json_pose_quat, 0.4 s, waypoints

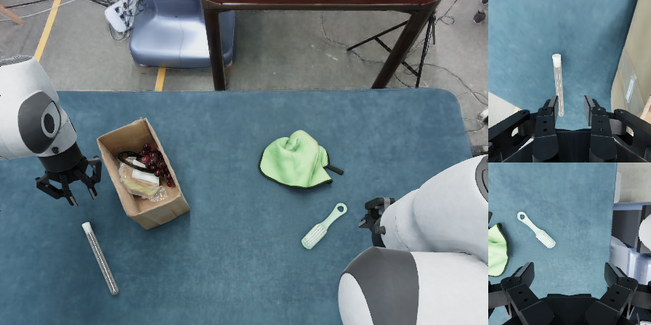R 324 -252 305, -2 2 -100, -100 2 3, 85. L 467 340 160, -43 -3 -90, 51 -83 -22, 32. Camera 252 -38 876, 39 0 -92, 1 -100 0
{"right": {"position": [0.324, -0.252, 0.305], "rotation": [0.002, 0.700, -0.714, -0.016], "gripper": 0.085}, "left": {"position": [0.467, 0.340, 0.160], "rotation": [0.050, -0.933, -0.287, 0.213], "gripper": 0.032}}

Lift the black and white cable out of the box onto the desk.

{"left": {"position": [0.527, 0.300, 0.230], "rotation": [0.164, -0.912, -0.376, -0.015]}}
